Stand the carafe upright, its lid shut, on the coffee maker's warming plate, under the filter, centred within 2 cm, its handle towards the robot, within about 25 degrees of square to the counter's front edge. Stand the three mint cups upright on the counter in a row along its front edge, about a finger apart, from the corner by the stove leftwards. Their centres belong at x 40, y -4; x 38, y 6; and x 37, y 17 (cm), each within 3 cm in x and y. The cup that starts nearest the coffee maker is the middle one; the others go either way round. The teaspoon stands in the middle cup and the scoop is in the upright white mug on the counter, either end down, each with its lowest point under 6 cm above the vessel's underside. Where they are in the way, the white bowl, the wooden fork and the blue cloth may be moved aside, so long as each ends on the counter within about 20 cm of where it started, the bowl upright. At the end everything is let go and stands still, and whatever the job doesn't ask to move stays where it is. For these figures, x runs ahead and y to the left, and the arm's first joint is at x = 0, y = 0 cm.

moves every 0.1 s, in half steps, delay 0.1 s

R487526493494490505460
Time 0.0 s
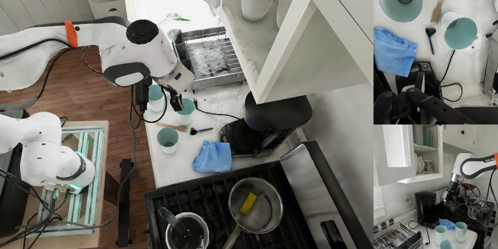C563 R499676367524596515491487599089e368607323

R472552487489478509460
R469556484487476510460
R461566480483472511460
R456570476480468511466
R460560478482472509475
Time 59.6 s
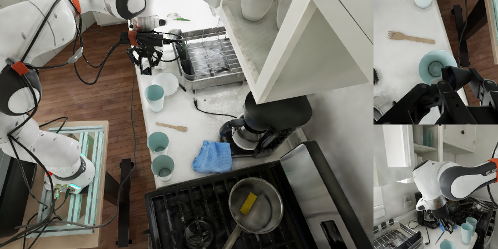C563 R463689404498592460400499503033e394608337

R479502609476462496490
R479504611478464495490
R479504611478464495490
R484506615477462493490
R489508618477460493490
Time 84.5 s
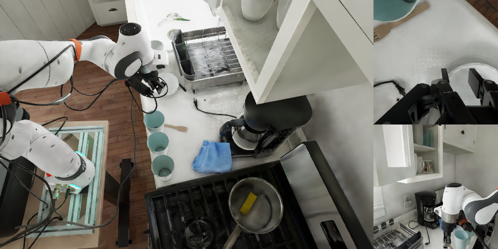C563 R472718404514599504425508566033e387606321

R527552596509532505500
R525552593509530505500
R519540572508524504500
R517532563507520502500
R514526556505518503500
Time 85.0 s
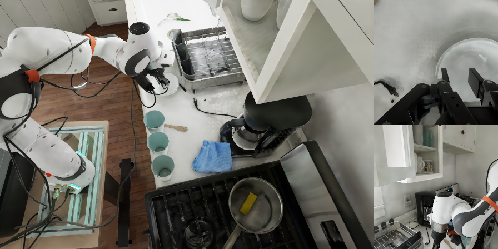C563 R476727417515599506438504579033e395608335

R511522553505518503500
R509518549505516503500
R506516546505512503500
R504514540505510503500
R503512536505510503500
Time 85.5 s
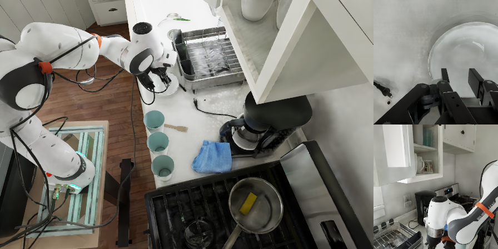C563 R479731423516598507446503584033e399610341

R502512534505510503500
R501510533504508505500
R499510531502508503500
R498506527502506503500
R497504522502504503500
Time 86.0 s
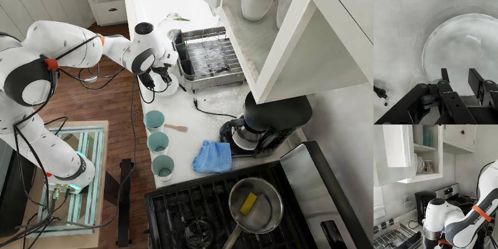C563 R480733426517598508449502586033e400611344

R496502518
R495500517
R495498517
R495498517
R496498514
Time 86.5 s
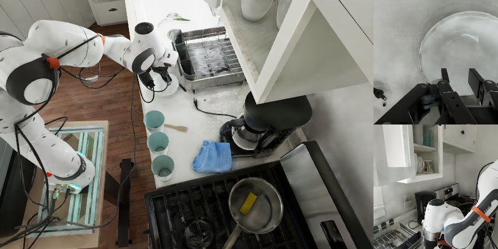C563 R480733427517598508450501587033e401611345

R498500507
hold
R502500496
R501500494
R499500496
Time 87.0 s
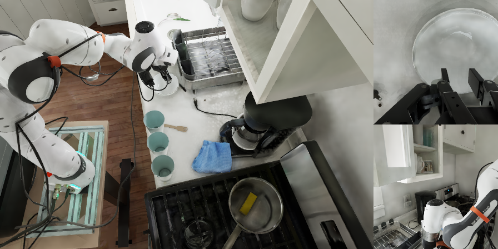C563 R480733429516598509451500587033e401612346

R498498497
R498498497
R498498497
hold
hold
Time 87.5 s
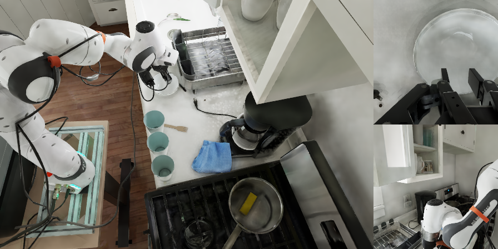C563 R480733429515598509451500587033e401612346

hold
hold
R500526500500500500468
R500552500500500500468
R506570488500500500471
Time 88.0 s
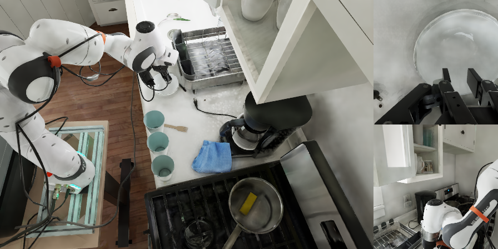C563 R480734428515599508451500587025e401612347

R514578479502500499480
R524560463503500498490
R532538447
R538516429505500496500
R541504416506500495500
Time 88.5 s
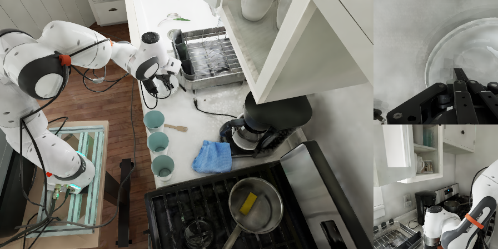C563 R483745422513599506451501587000e405614350

R529500434506500495500
R524496427508500497500
R523496423508500497500
R519496431508500497500
R523496420506500495500
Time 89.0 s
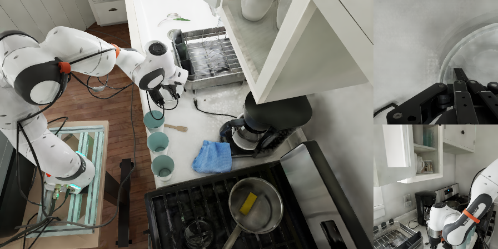C563 R490745410513599506451501587000e406613347

R525496416505500496500
R520496428505500496500
R522496424505500496500
R521496427506500495500
R519498431505500493500
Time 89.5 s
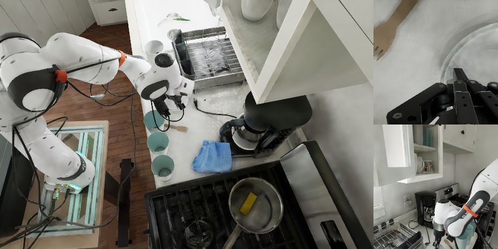C563 R495745397513599507451501587000e406612343

R512498447505500493500
R508498455503500495500
R506498462505500496500
R507496464505500496500
R507496464503500495500
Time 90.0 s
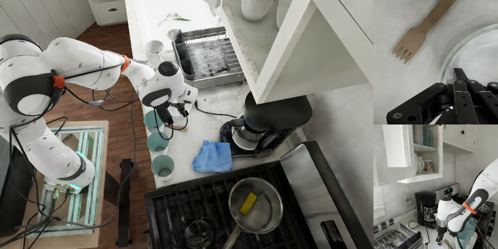C563 R499745389513599507451500587000e407612340

R505498465503500495500
R504498469503500495500
R502498470503500495500
R503498472503500495500
R502498473503500495500
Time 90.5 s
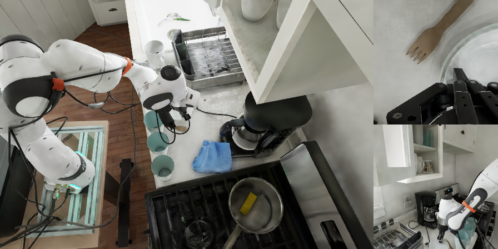C563 R501745385513599507451501587000e407612339

R500498477505500493500
R496498482505500493500
R494496487503500495500
R494496489503500495500
R495496491503500495500
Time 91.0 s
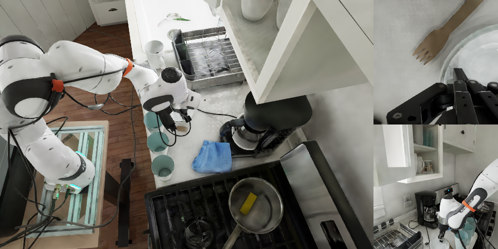C563 R502745383513599507450500587000e407612339

R497496490503500495500
R495496491
R495498494
R496498498
hold
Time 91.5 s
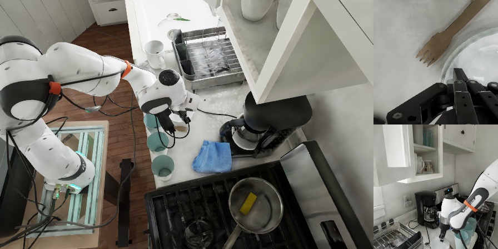C563 R501745382515599508451500587000e406611337

hold
R502500503
R504500502
R503500500
R504500499
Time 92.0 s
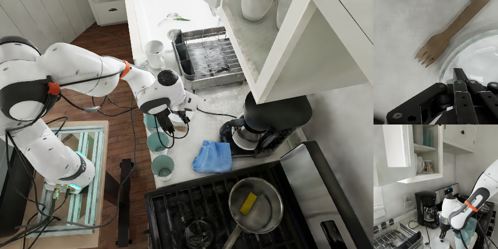C563 R500745382515598509450500587000e406611337

R504500499
R504500499
R504500499
R504500499
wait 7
R491466527503502500500
R481428553504504499500
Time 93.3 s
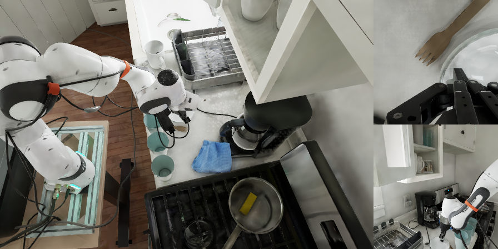C563 R501744382516598509450500587000e405611337

R473416578511508494500
R462414591514510492500
R460426591517512492500
R463452565513510494500
R465472566515512490500
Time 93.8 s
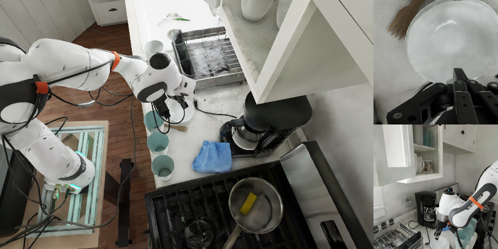C563 R500732396522597514454498589000e401609334

R469484573517514486500
R466492586522518483500
R467496567518512488500
R467516567518514488500
R472532568519516485500
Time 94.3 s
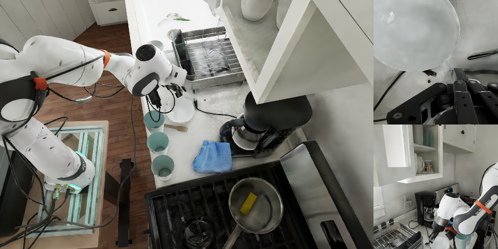C563 R497728409532592521461492592000e399609335

R476538563517514486500
R474548561517512489500
R479550555515512490500
R487548548514512492500
R490544546511512491500
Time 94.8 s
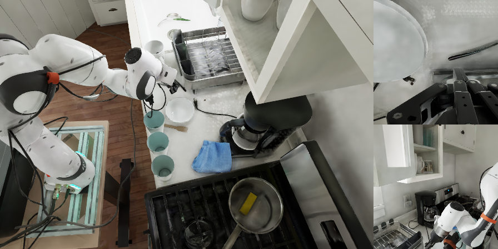C563 R493733420542587527467487594000e402611341

R499540550511512491500
R502538554510510490500
R509540562510510490500e492544616
R514540566510510490500e479556634
R517536560508508491500
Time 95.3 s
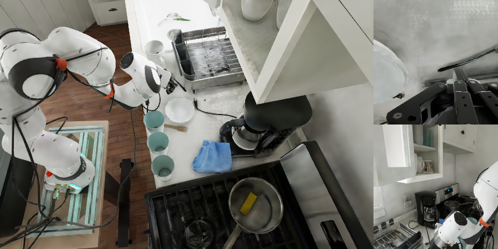C563 R491740426549583529473483595000e403615353

R525528557507506492500e472560619
R527522553503504495500e476554601
R525516547
R521512539
R518508532
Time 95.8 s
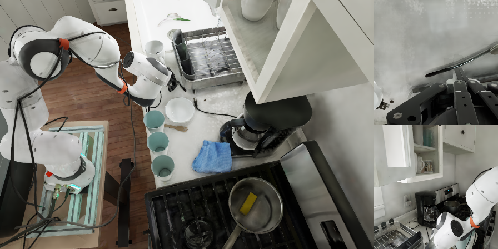C563 R494745433553580529476482595000e401622368

R515504529
R512502528
R514504527e513510507
R513500520e511506504
R506500511e502504506
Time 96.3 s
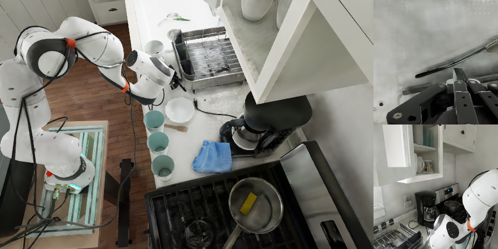C563 R497746438553579530476480595000e403624370

R496504501
R492504496
R495504497
R493502498
R493502498
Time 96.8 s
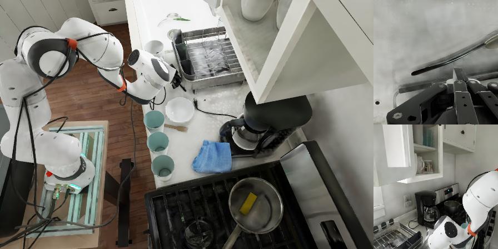C563 R498746438553579530475481595000e403625370

R494500499
R494498499
R497496500
R497496500
R500494500
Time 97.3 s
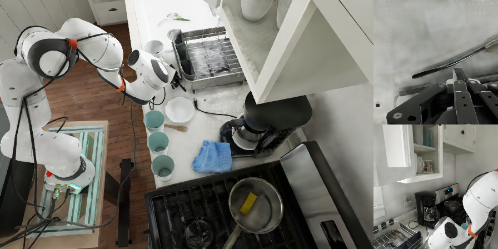C563 R497747438552580530475481595000e403625370

R500494500
R500494497
R499496498
hold
hold
hold
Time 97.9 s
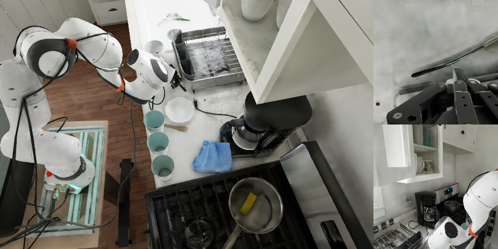C563 R497746438553580530475481595000e403624370

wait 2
R504508499e484516528
R503518500e478530546
R499524498e473534552
R496528498e475540558
R502524493e476540557
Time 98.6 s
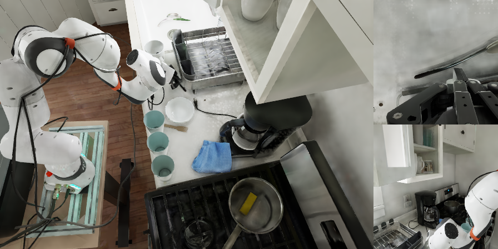C563 R496747437553580528476482595000e401625371

R511520488502498499500
R510522484499496498500
R505524481496496498500e485526535
R498524478494496499500e494512515
R493524472491494502500
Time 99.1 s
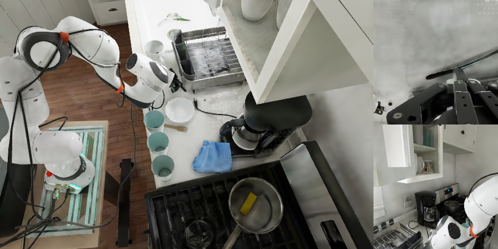C563 R498748433554579528476483596000e398628376

R484524457482492506500
R474522444476492509500
R453520438470490516500
R432518431465486523500
R412510447472480530500e533442371
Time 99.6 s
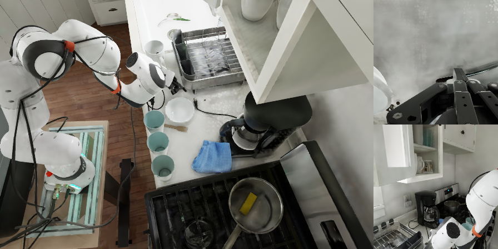C563 R497747428553582522474491596000e403622366

R380526452464472539500e529446372
R354528458465468540500e522442370
R340512466471462538500e506442375
R353516466479468532500e492456407
R371518480488472520500
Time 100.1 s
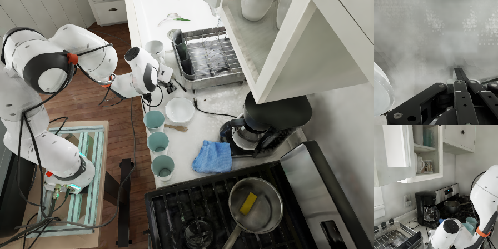C563 R486749427541590517464499593000e406617355

R411520494495480509500
R437522507498484504500
R462516510500490503500
R462518520501488502500
R469516522501490502500
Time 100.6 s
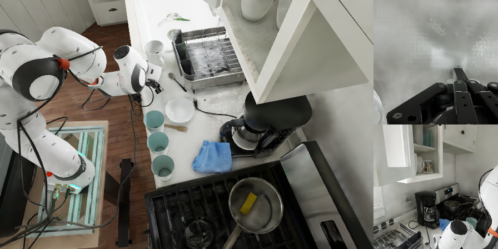C563 R471749426534592517453501588000e402613348

R473518524501492502500
R475522523502492503500
R480516523502492503500e510508515
R477518529504492502500
R480518529504494502500
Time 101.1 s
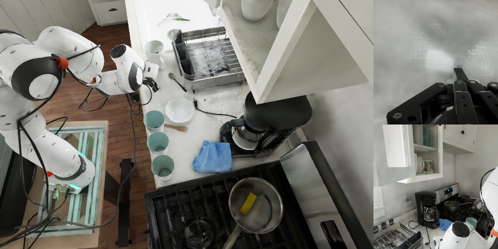C563 R467749428533593518448502586000e401613348

R487522523
R494520518
R498520514
R498520514
R498520514
R500500500500500500500
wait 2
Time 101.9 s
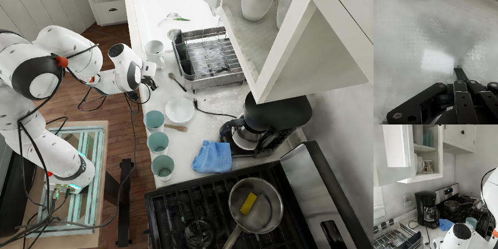C563 R465749430532593519446502584000e401613349

hold
R505500496
R505500496
R505500496
R505500496
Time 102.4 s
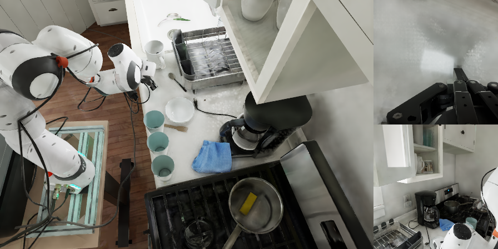C563 R465749430532593519446501584000e401613348

R505500496
R505500496
R503500498
hold
hold
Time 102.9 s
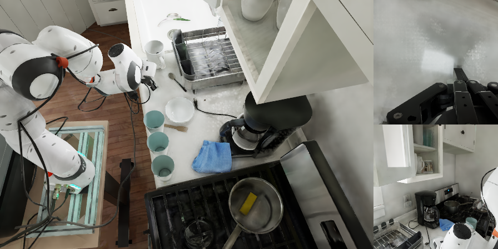C563 R465749430532593519446502584000e401613348

hold
R528484503510510497500
R555468505518520494500
R580466508527528489500
R593466518533530487500
R592476526534530485500
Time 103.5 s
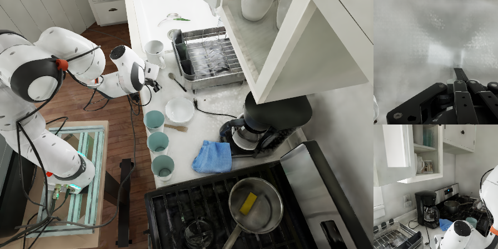C563 R472747427538590521455498589000e402613348

R585488537533528487500
R581498548528526488500
R576504557525522490500
R568506561521518491500
R550508557515510493500
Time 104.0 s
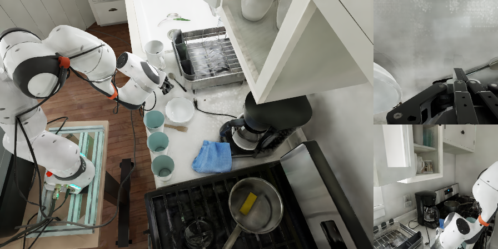C563 R487744427550582526473486595000e405615353

R539510559510504497500
R528510557507498499500
R522508554506496501500
R517508550504496502500
R515506547505496503500
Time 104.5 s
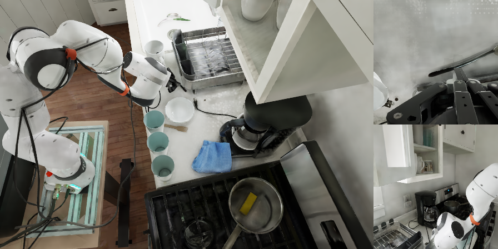C563 R495745431555579527477483596000e406619360

R513506546505494503500
R513506546504494502500
R515506544504494502500
R511506540502494503500
R506504536502492503500
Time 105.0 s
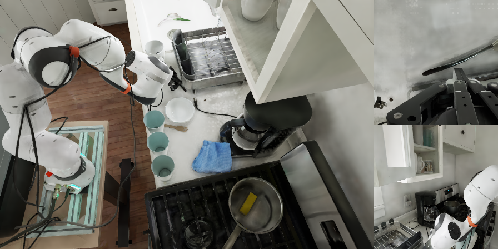C563 R497745434555579527479482596000e407621363

R502504532502492503500
R498502530502492503500
R498502530505492503500
R498502530505492503500
R501502524502494503500
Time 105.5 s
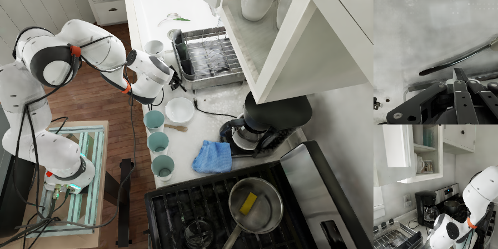C563 R497745436554579528478482596000e408622364

R502502516
R502502509
R498502504
hold
hold
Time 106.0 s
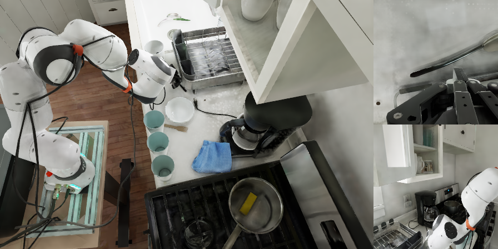C563 R498746438553580529476481595000e408623366

hold
hold
hold
hold
hold
